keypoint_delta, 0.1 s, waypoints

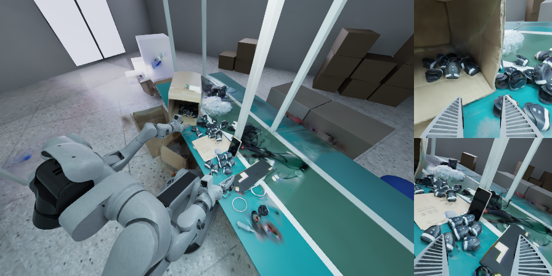R 89 685 361, 45 40 80, 89 -31 -35, 119. L -174 759 875, 32 51 79, 88 14 -45, 67. Camera 871, 1 73 68, 100 -1 0

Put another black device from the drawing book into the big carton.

L516498488510502490506502502
